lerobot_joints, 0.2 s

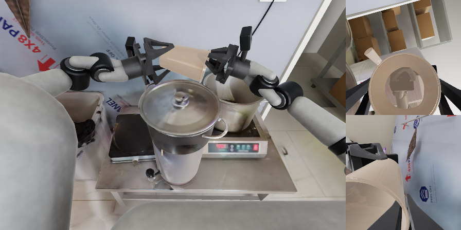R joints -14 47 -19 -120 44 -8 -40, 538 -28 625, 32 93 19, 91 -35 21, 6. L joints -39 64 -41 -109 134 34 -26, 529 65 621, 38 -92 9, -25 -1 97, 73. Torso joints 529. Base. Camera 65 59 857, 70 0 -71, 0 -100 0
{"right_j1.pos": -13.9, "right_j2.pos": 46.9, "right_j3.pos": -18.6, "right_j4.pos": -119.6, "right_j5.pos": 43.7, "right_j6.pos": -8.4, "right_j7.pos": -39.6, "right_grip.pos": 6, "left_j1.pos": -38.9, "left_j2.pos": 63.7, "left_j3.pos": -40.7, "left_j4.pos": -109.0, "left_j5.pos": 133.9, "left_j6.pos": 33.7, "left_j7.pos": -25.6, "left_grip.pos": 81, "t1.pos": 529.1, "forward.pos": 0.0, "left.pos": 0.0, "turn_left.pos": 0.0}

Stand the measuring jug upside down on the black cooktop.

{"right_j1.pos": -13.9, "right_j2.pos": 46.9, "right_j3.pos": -18.6, "right_j4.pos": -119.5, "right_j5.pos": 43.7, "right_j6.pos": -8.4, "right_j7.pos": -39.6, "right_grip.pos": 40, "left_j1.pos": -38.9, "left_j2.pos": 63.4, "left_j3.pos": -41.0, "left_j4.pos": -109.1, "left_j5.pos": 133.9, "left_j6.pos": 34.0, "left_j7.pos": -26.2, "left_grip.pos": 36, "t1.pos": 529.1, "forward.pos": 0.0, "left.pos": 0.0, "turn_left.pos": 0.0}
